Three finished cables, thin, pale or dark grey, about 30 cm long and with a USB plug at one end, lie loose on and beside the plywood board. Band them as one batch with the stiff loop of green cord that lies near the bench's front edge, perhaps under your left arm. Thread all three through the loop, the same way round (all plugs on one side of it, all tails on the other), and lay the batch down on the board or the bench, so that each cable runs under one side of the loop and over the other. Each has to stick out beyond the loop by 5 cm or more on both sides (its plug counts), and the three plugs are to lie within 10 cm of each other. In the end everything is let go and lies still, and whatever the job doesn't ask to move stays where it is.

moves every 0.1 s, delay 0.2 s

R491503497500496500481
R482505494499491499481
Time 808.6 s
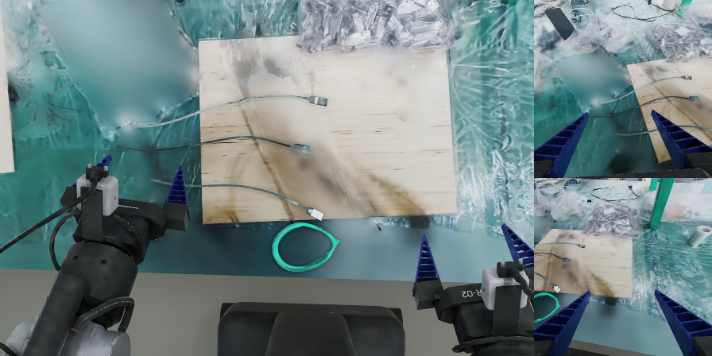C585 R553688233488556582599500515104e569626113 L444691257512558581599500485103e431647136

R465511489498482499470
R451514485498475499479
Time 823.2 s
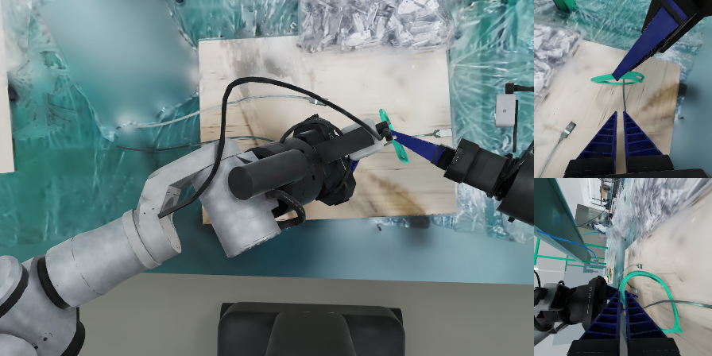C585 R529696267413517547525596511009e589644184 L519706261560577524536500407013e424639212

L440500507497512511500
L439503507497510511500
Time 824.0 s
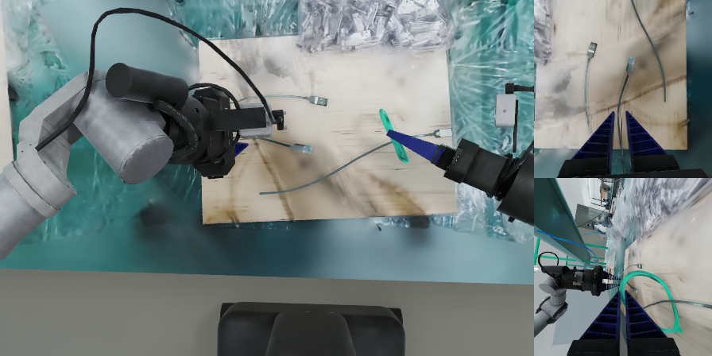C585 R529696267413517547525596511009e589644184 L477709266543590504509501400020e408625217

L497501502
hold
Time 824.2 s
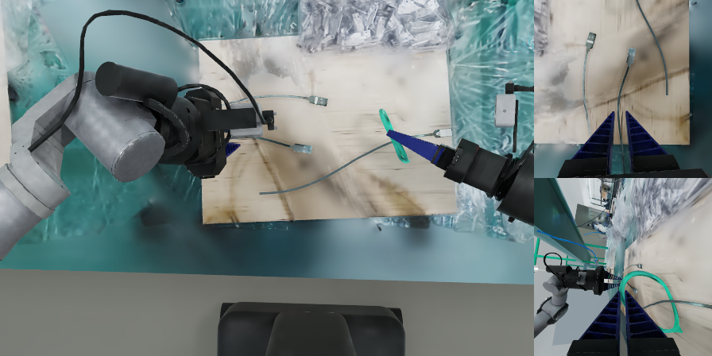C585 R529696267413517547525596511009e589644184 L475710266542591504509500400020e408625216

hold
hold
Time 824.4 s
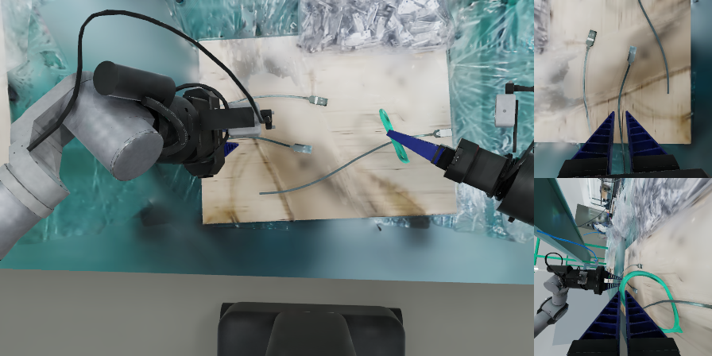C585 R529696267413517547525596511009e589644184 L474711266542591504509500400020e408625216

L499505501500501500500
L499512501500503500500
L500512500
L500509499
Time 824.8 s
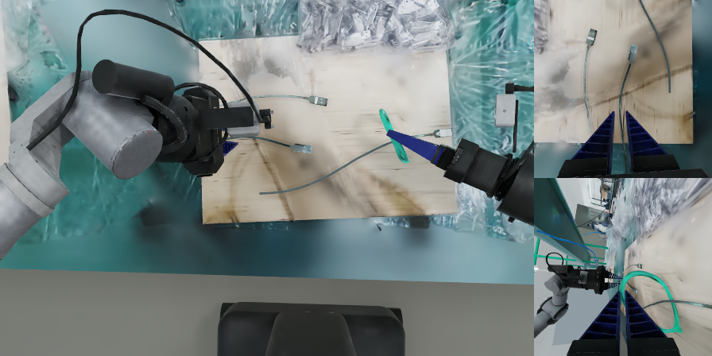C585 R529696267413517547525596511009e589644184 L474712267542590504508500400020e408626216

L500505499500500500480
L500503499500500500480
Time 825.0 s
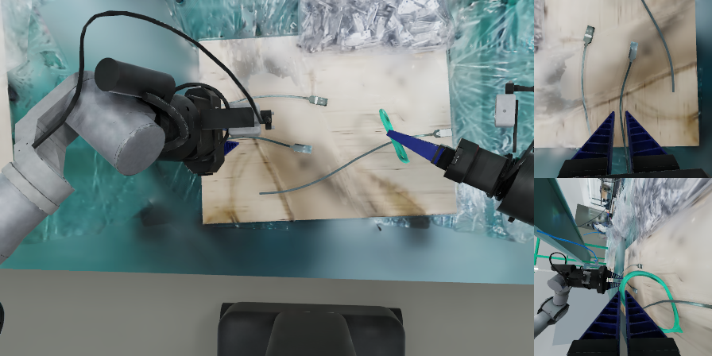C585 R529696267413517547525596511009e589644184 L474714267543590503507500400020e409627216

L500502499500500501491
hold
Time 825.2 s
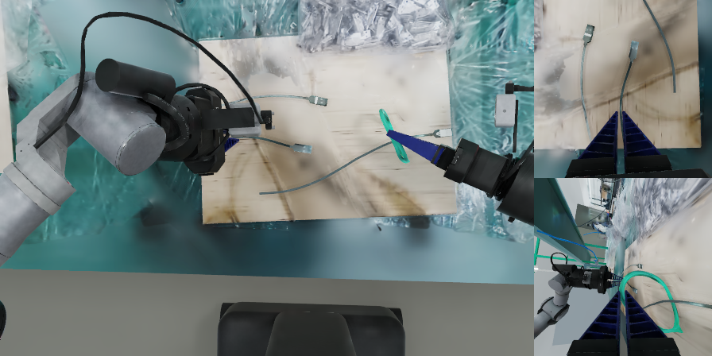C585 R529696267413517547525596511009e589644184 L474714267543590503507500400006e409627216

hold
hold
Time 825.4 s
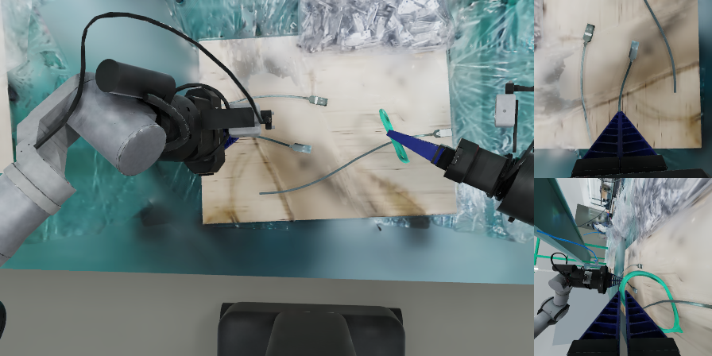C585 R529696267413517547525596511009e589644184 L474715267543590504507501400002e409627216

L503496497500499499499
L506490496501497497499
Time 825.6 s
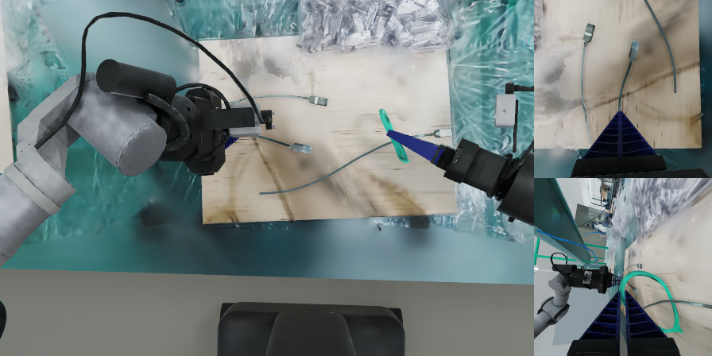C585 R529696267413517547525596511009e589644184 L474715267542590504507501400002e409627216

L513481494502493494499
L520474493503489491499
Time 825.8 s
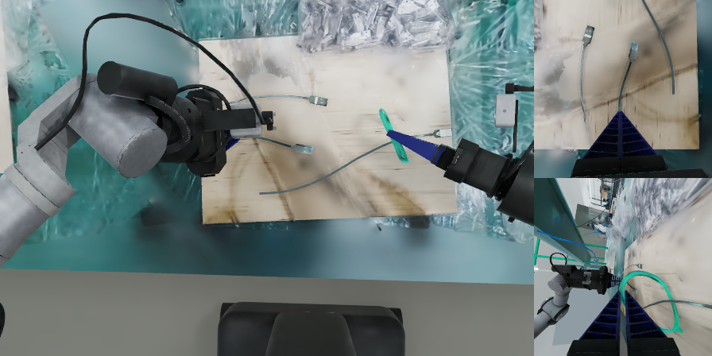C585 R529696267413517547525596511009e589644184 L475714266543590504508500400002e409627215

L532477488506485487499
L539484485507481484499
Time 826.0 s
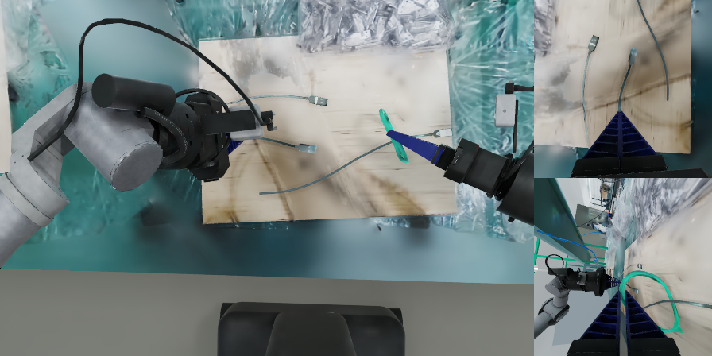C585 R529696267413517547525596511009e589644184 L477709265547588508515501401002e405627213

L544490479506479481499
L544492480507478480499
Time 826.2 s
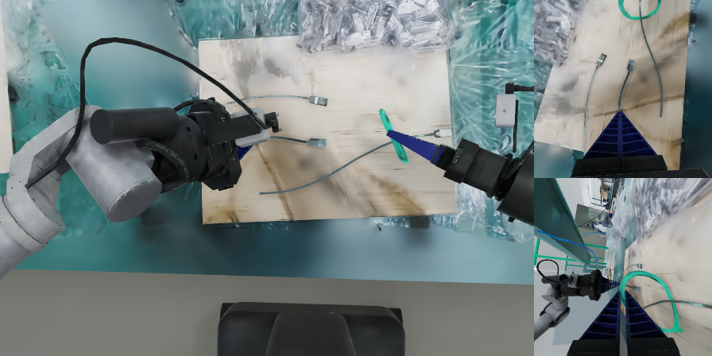C585 R529696267413517547525596511009e589644184 L484705263553582519529504404002e402629207

L533496482505484485499
L522497487503489490499
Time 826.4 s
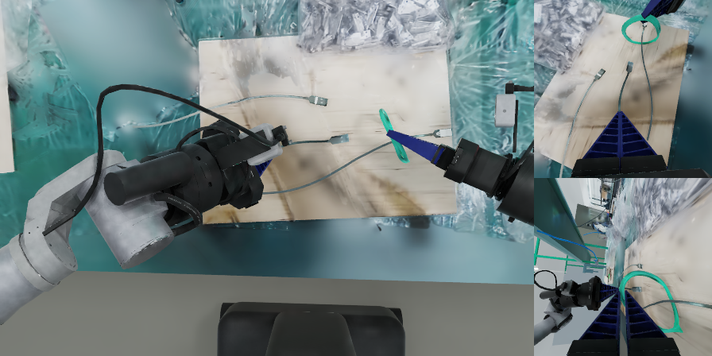C585 R529696267413517547525596511009e589644184 L492704260560573532544504410002e402635198

L509497497502494495499
L504498498
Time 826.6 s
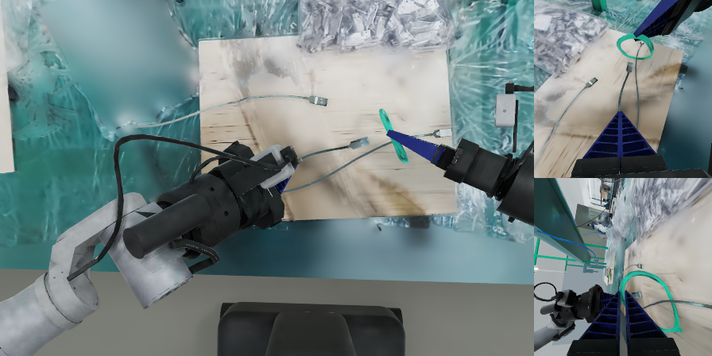C585 R529696267413517547525596511009e589644184 L498703256563567540553501415002e404641189

L500499502
hold
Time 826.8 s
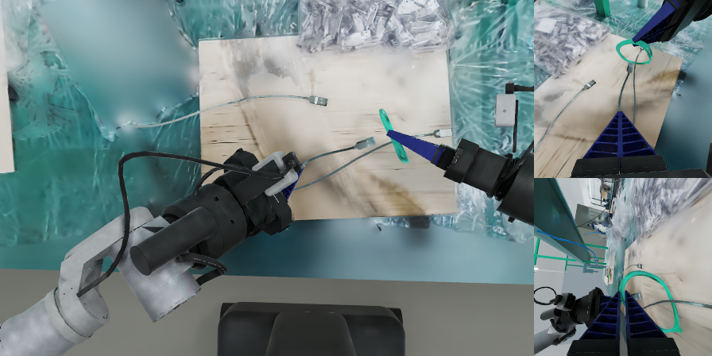C585 R529696267413517547525596511009e589644184 L500703255563564543556500417002e406644186

hold
hold
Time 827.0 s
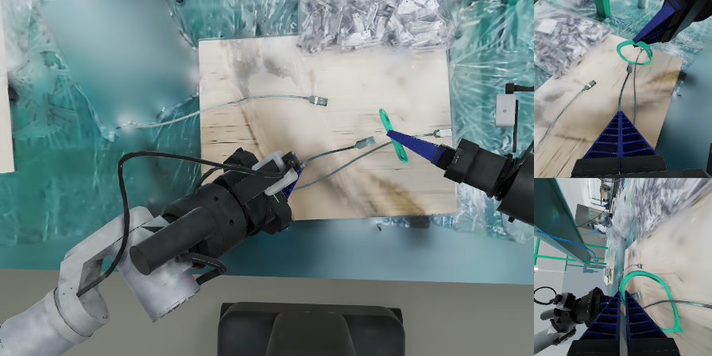C585 R529696267413517547525596511009e589644184 L500703255563564543556500417002e406644186

hold
L505499502
L510499504
L520499507
L528501508
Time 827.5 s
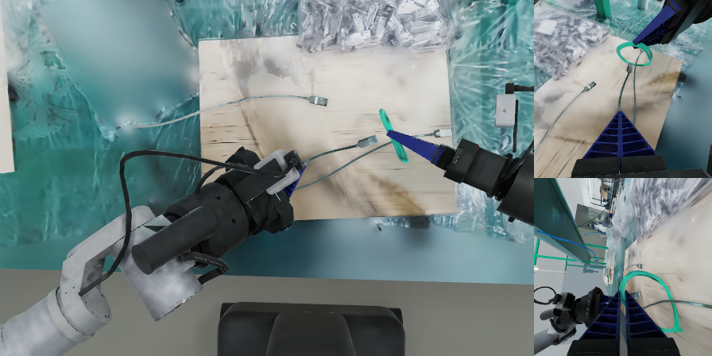C585 R529696267413517547525596511009e589644184 L501703256564564543556500417002e407644186

L533503508
L531506507
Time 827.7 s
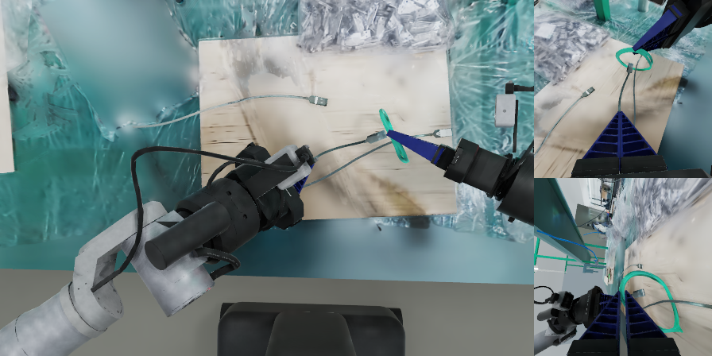C585 R529696267413517547525596511009e589644184 L506702257564564544556500417002e411646188

L530510507
L530513506
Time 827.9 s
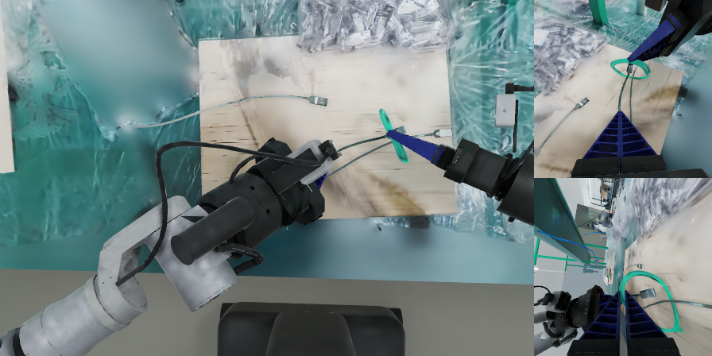C585 R529696267413517547525596511009e589644184 L513703259564564544556500417002e417648190

L528514505
L528513505
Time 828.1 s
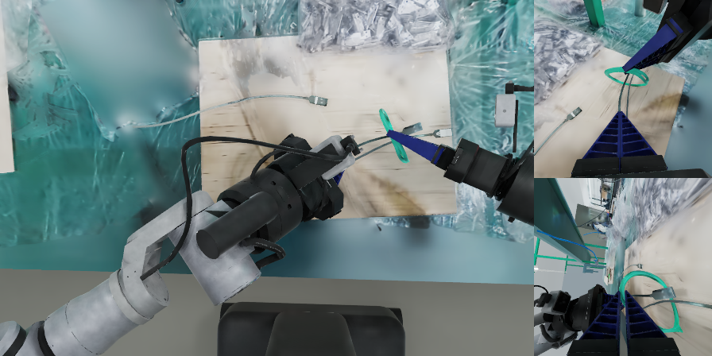C585 R529696267413517547525596511009e589644184 L519705260564564543556500417002e423650191

L521510504
L514507503
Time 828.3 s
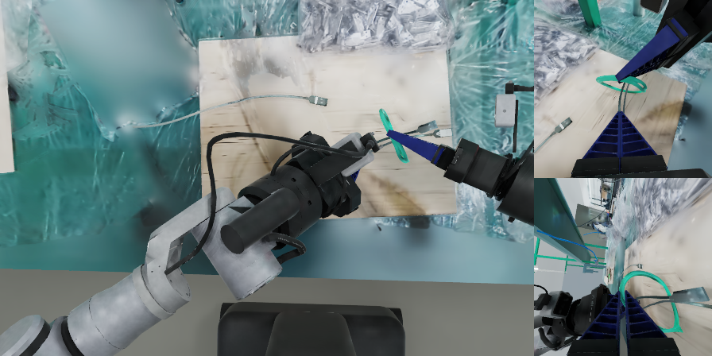C585 R529696267413517547525596511009e589644184 L525707261564564543556500417002e429651193

L505504501500500501514
L502501499500501501511e497496508
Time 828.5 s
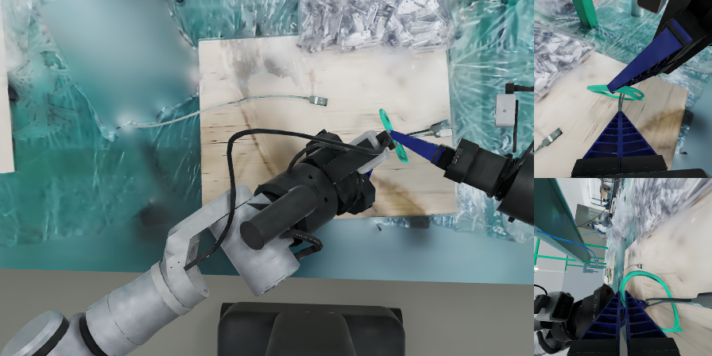C585 R529696267413517547525596511009e589644184 L529709262564564543556500417002e433652194

L500501499500501500507e495496508
hold
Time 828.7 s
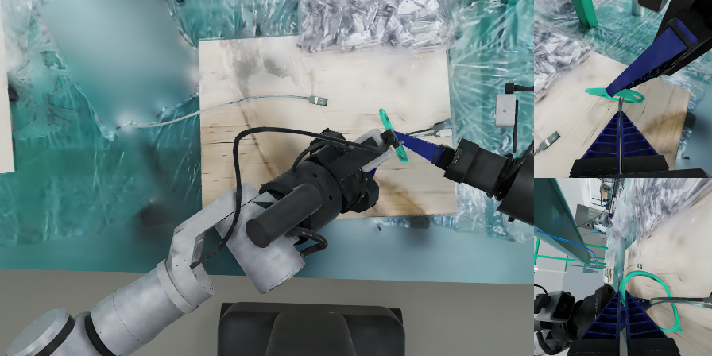C585 R529696267413517547525596511009e589644184 L530709262563564543556500417008e434651195

L500502498
L500502498
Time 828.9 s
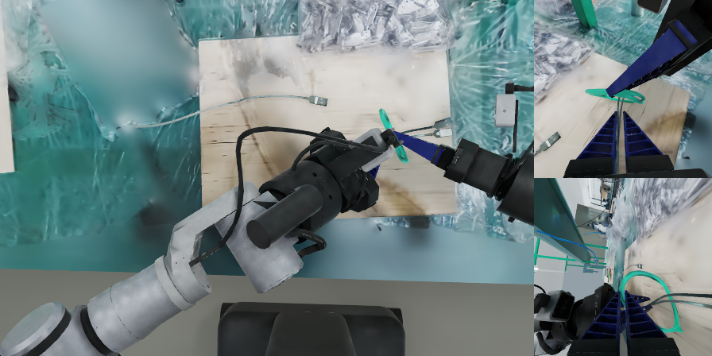C585 R529696267413517547525596511009e589644184 L530709263564564543556500417012e433651196

hold
L495496498499500501500
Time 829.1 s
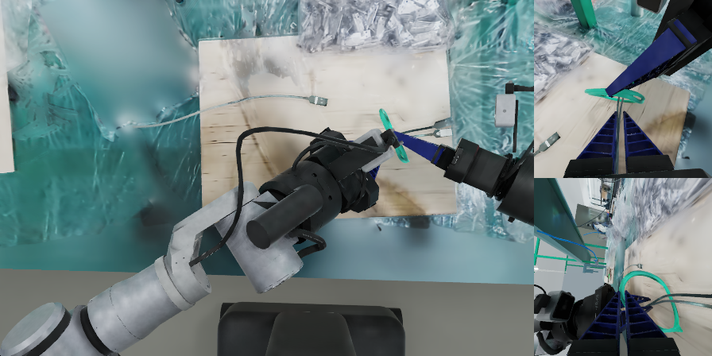C585 R529696267413517547525596511009e589644184 L530709262564564543556500417012e433651196

L489491499499501501500
L473487506498506504505
L458487513498511507505
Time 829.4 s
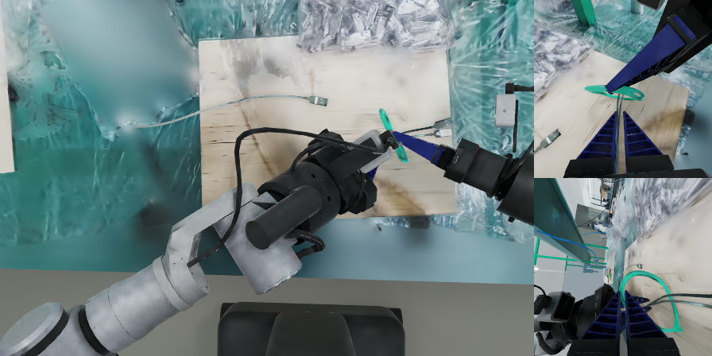C585 R529696267413517547525596511009e589644184 L529709262563565542555500417012e431650197

L445491524498516511506
L439498526496519514500
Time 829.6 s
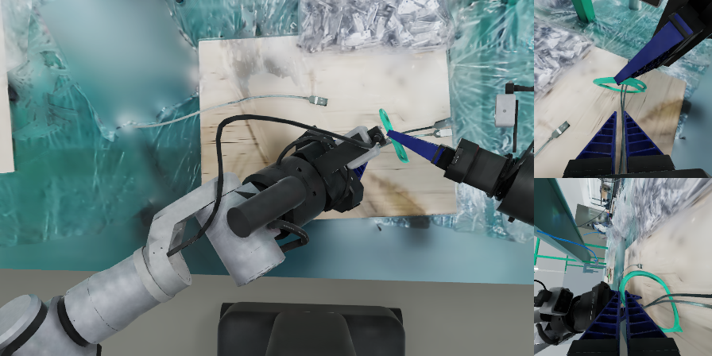C585 R529696267413517547525596511009e589644184 L522707263563568537551500414014e425646201

L433501533496519515505
L434502532495519514500
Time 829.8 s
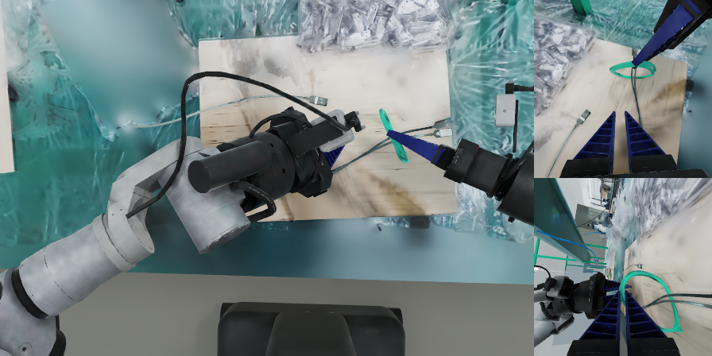C585 R529696267413517547525596511009e589644184 L511706267562574526538501408018e418638210

L441506530496513511500
L449509526497508508500
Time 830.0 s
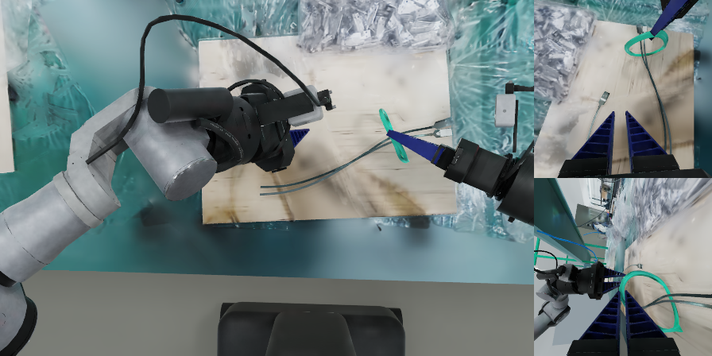C585 R529696267413517547525596511009e589644184 L498706272557581515523501403020e416630217

L467510516498504504500
L481507512
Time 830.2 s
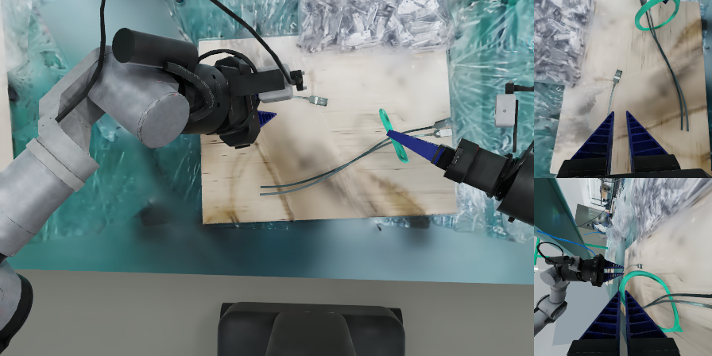C585 R529696267413517547525596511009e589644184 L487708278552585507513501401021e418625222

L493504505
L498500503
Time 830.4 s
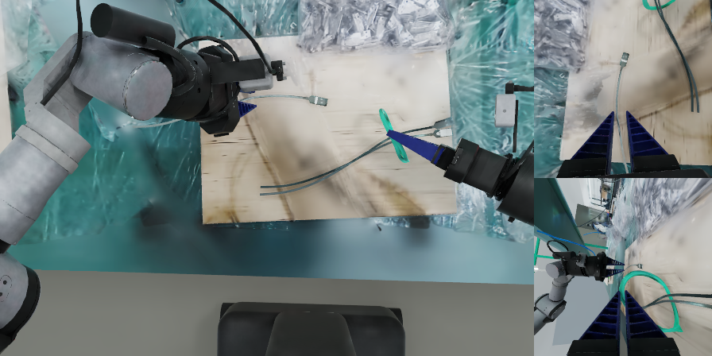C585 R529696267413517547525596511009e589644184 L481710281550587505511500401021e420625223

L501498501
L501498501
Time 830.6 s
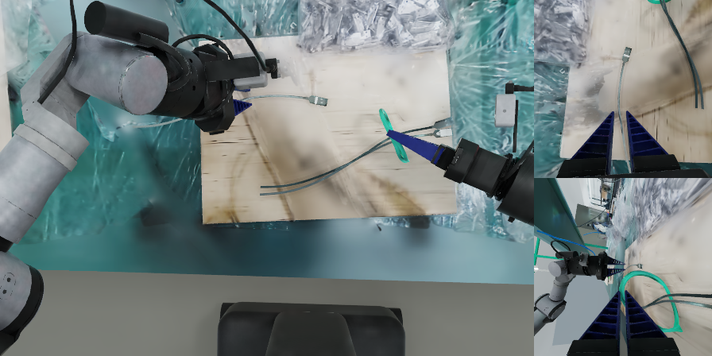C585 R529696267413517547525596511009e589644184 L479711282550587505511500401021e420625223

L501498502
L501498502
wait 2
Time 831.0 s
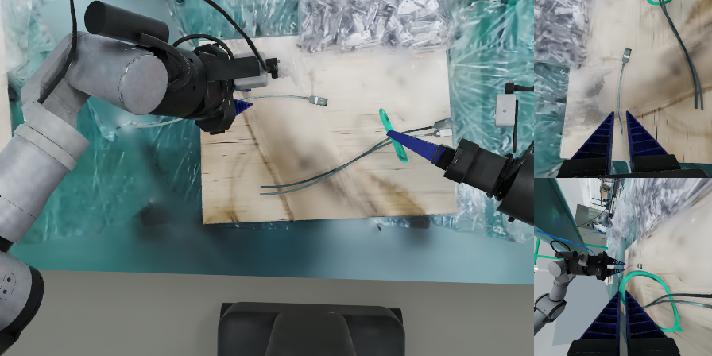C585 R529696267413517547525596511009e589644184 L480711282550586506511500401021e420625223

hold
L499506500500497500500
L498512500500494500500
L498514498500496501500
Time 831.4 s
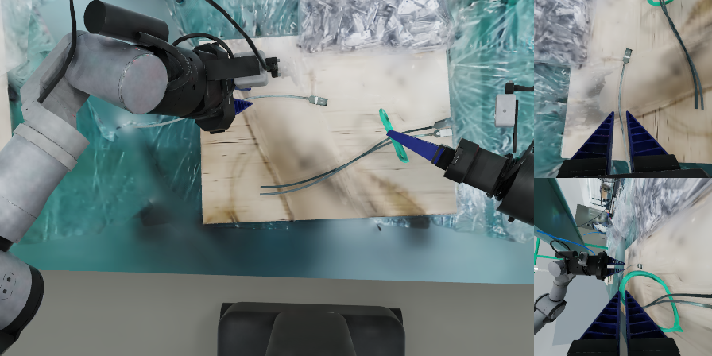C585 R529696267413517547525596511009e589644184 L480711283550586506512500401021e420625223

L500510498
L500506499500500500479
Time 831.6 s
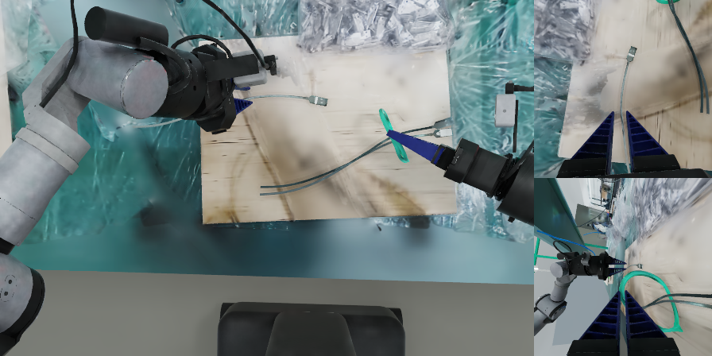C585 R529696267413517547525596511009e589644184 L479713283550586508516500401021e420626223

L498504499500500500479
L499502499500500500490
